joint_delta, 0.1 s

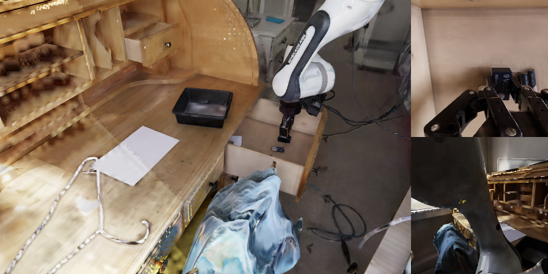R joints -19 49 -2 -112 5 161 -40, 526 -211 -125, -3 0 -100, -29 96 1, 26. Camera 148 613 525, 55 -58 -60, -73 -69 0

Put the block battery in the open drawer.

R487517507531506498483474
